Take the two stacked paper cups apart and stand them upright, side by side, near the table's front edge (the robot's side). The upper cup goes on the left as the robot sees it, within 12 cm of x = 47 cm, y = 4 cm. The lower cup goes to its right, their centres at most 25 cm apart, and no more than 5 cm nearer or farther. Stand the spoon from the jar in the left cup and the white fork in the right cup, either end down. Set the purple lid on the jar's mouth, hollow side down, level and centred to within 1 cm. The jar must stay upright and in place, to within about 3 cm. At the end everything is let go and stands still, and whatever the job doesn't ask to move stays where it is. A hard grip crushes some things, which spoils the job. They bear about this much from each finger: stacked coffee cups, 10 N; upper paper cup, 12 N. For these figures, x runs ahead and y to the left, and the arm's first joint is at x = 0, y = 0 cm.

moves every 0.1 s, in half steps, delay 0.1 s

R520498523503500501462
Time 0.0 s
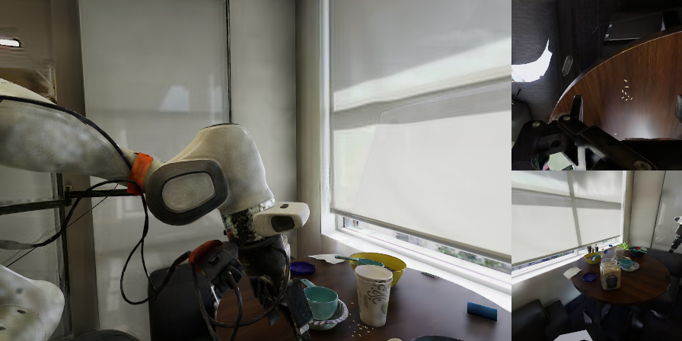C503 R512574359530595496460517590089e375494345

R542494543503502501462
R562490564504502501465
R577488578505502503476
R585488583507504502486
R589488582508504504500
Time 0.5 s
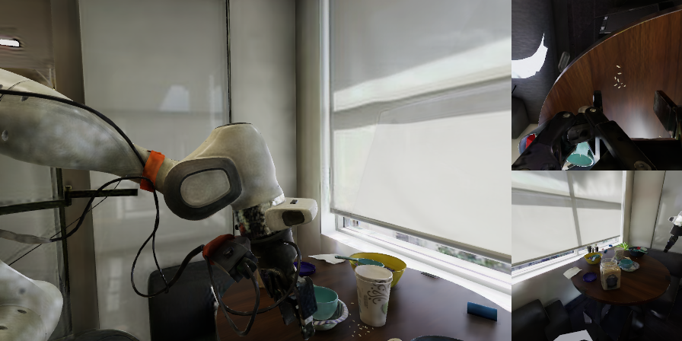C503 R519573368530595498459515590050e383492347

R588488580508504504500
R588488580506504504500
R588488580506504504500
R586488581506504504500
R584488581506504504500
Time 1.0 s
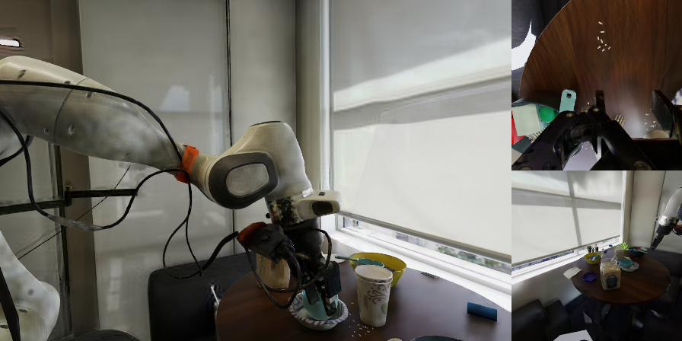C503 R532571381529596501460512591050e398489352

R582488580506506504500
R582488580506506506500
R580488581506506506500
R577488579507504508500
R577488579505504509500
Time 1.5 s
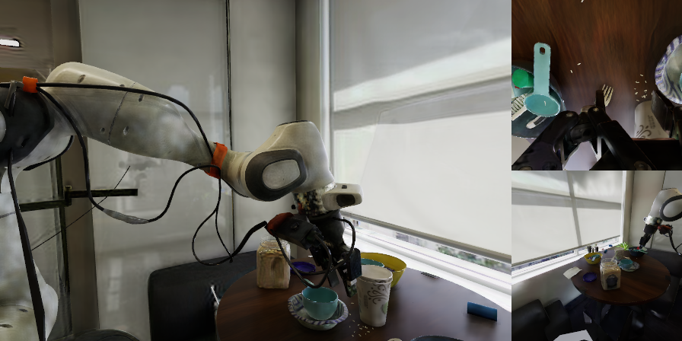C503 R546570394529596504461508592050e412490359

R577488579505504509500
R577488579505504509500
R576490582505504509500
R576490582505504509500
R572490577504504507500
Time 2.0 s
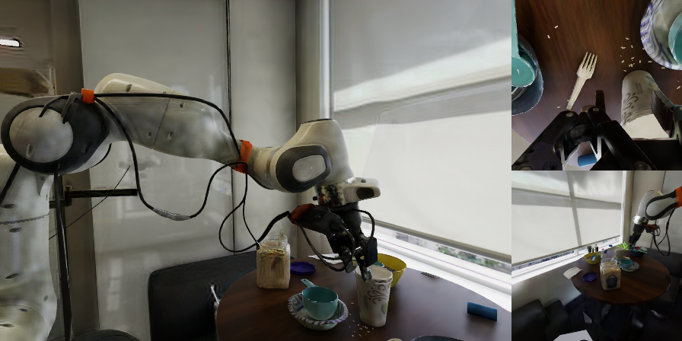C503 R558568407527596506462505592050e426494365

R558492561504504507500
R549494553504504507500
R543494545504504507500
R537492542504504507500
R532494538504504505500
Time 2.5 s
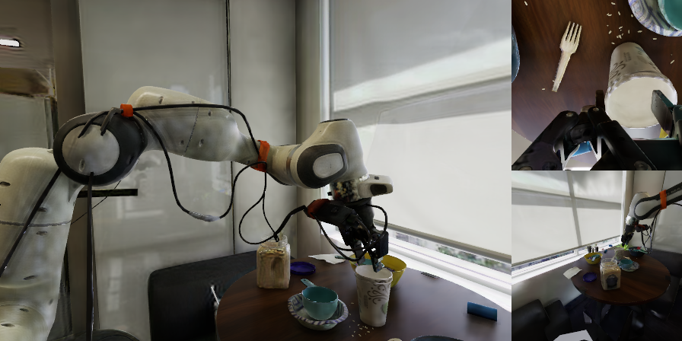C503 R567567416527596508463503593050e436498370

R527494535502502506500
R521496531502502506500
R518496528502502506500
R515496527502504506500
R515498525503504508500
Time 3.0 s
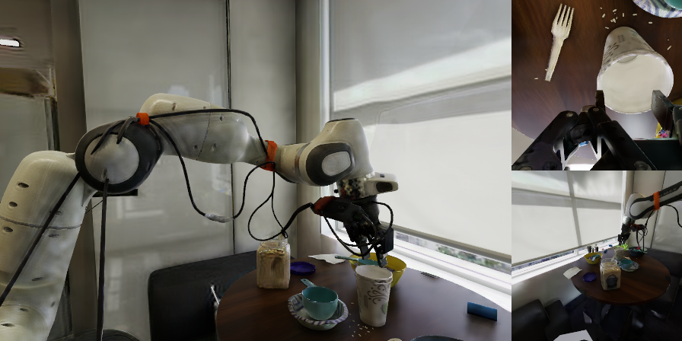C503 R572566420527596508463502593050e441502373

R512498523503502508500
R509498520504502505500
R505498515
R502500512
R499500511
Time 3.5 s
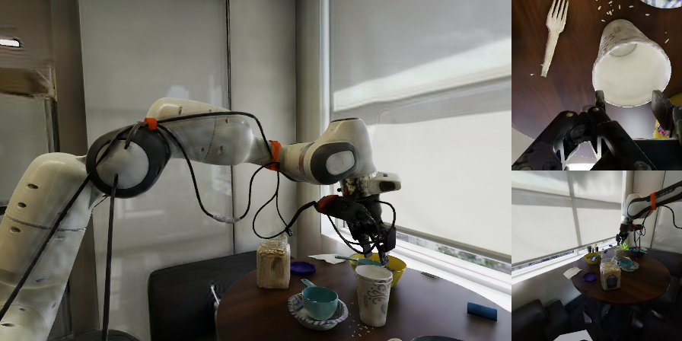C503 R573566422526596509464502593050e443503374

R499500509
R498500507
R499500504
hold
hold
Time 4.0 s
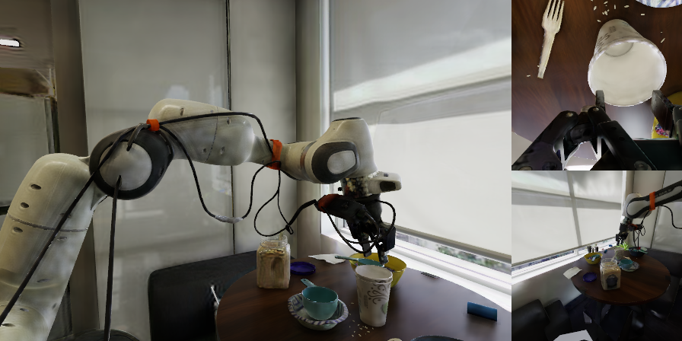C503 R573566423525596509464500593050e444504374

hold
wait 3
R497518503
R496538506
R496548506
R497552505
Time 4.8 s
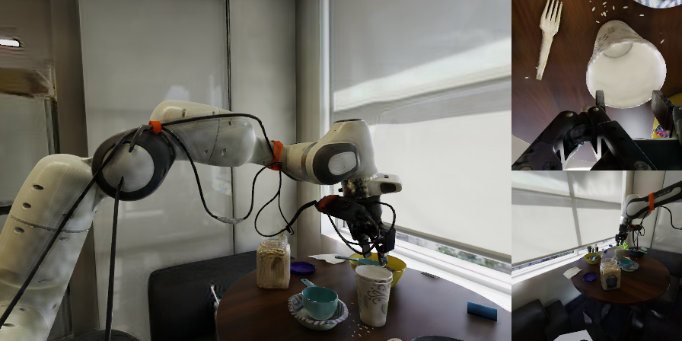C503 R573569424523597509464500593050e444504375

R499548503
R501544502
R500540500
R500540500
R500538500
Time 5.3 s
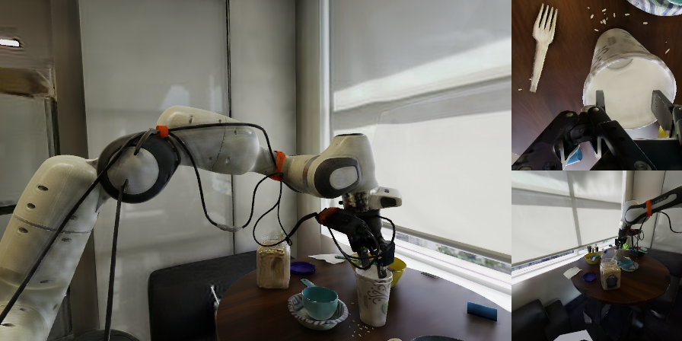C503 R573577424522597509464500593050e446505375

R498540501
R498530501
R498522501
R496500499
R495478497
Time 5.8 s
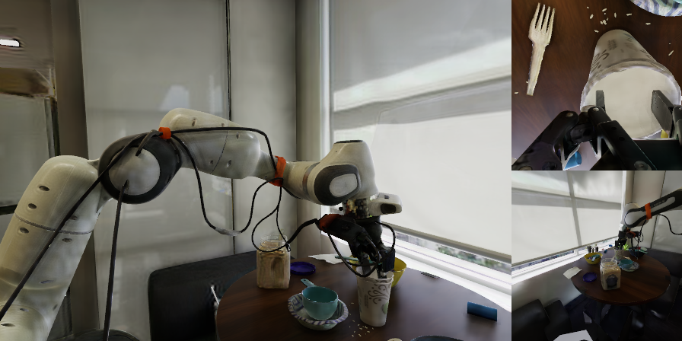C503 R574579424523597509464500593050e446505375

R495456497
R495432497
R492410496
R491396497
R490388495
R492386496
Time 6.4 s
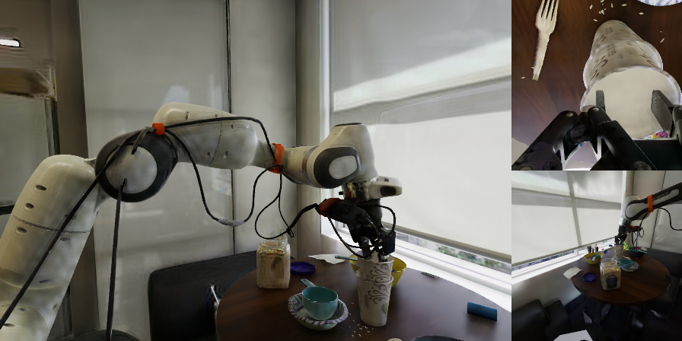C503 R574565424524597510464500593050e445505375

R494384496
R497382497
R501416497
R506452498
R511488501
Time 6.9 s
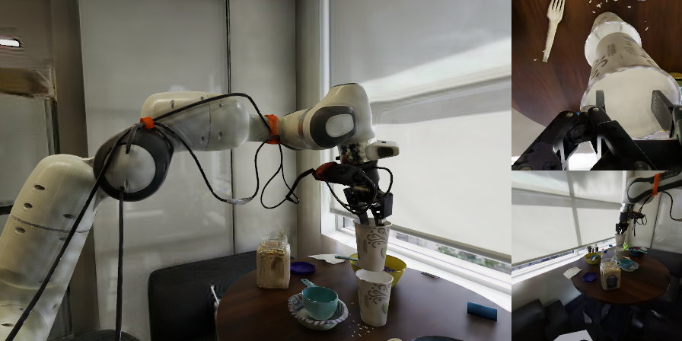C503 R571545424524596510464499593050e445505375

R513508500
R513512500
R510506499
R508500497
R505496496
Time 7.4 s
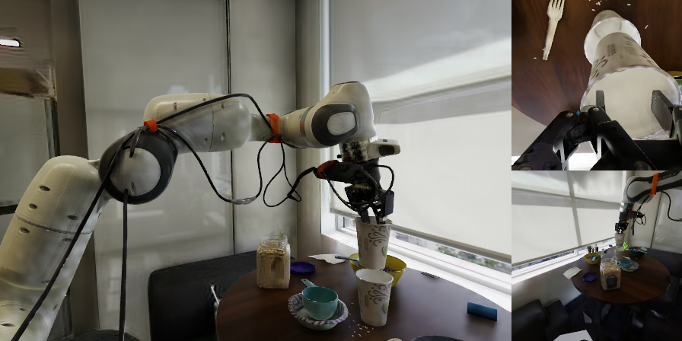C503 R573546425524597510464500593050e446506375

R503494495
R500496494
R498500494
R497502497
R497502497
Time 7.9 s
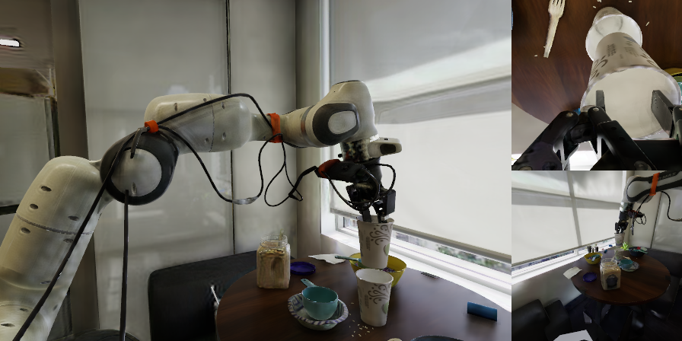C503 R573546424524597510464500593050e446505375

R497502499
R497502499
R497502499
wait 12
R468498498498498501500
R438500498498496501500
R411498498
R422494499
R415494497503496495500
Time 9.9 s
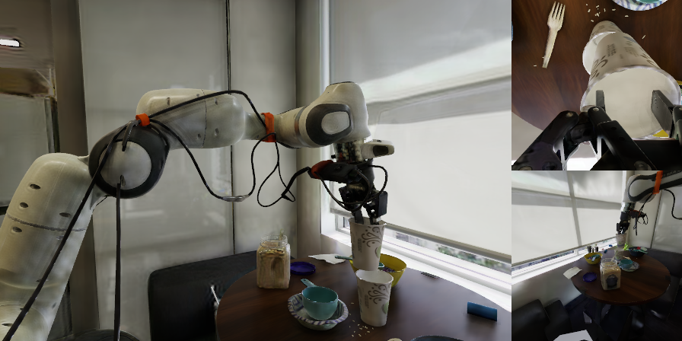C503 R565546424522597509462500593050e440502373

R410498496503496495500
R401502495503496495500
R419504498
R415502499
R411500500503498495500
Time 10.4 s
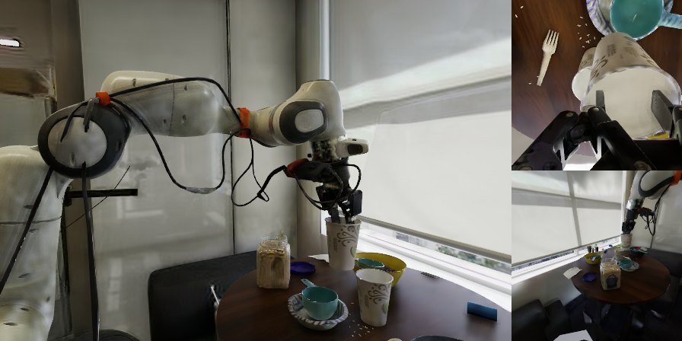C503 R550546423521597509460500592050e426494368

R404500503503498495500
R425498504503498495500
R423500503504498492500
R418502502504498492500
R412504502504498492500
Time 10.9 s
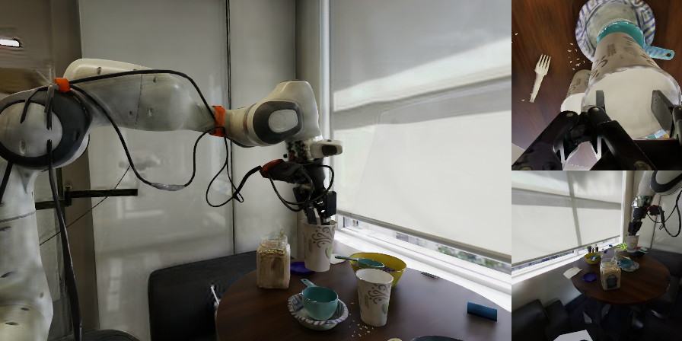C503 R535547423520597510457500590050e413490362

R406514502502498493500
R404520503502498493500
R421522503504500492500
R425532502504500492500
R429540503504498492500
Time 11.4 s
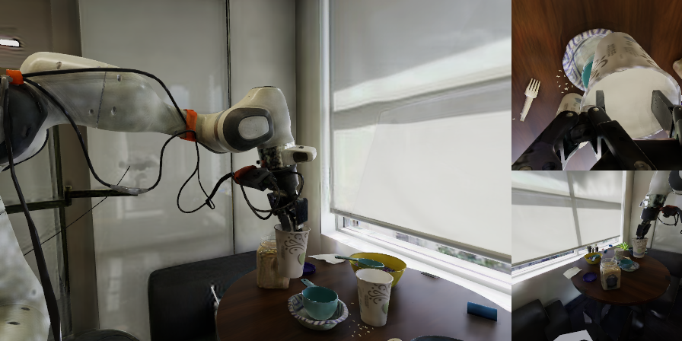C503 R519551422520597510455500589050e401489356

R449530505504500492500
R451534506504500492500
R454538507504500492500
R451546506504498492500
R449550506504498492500
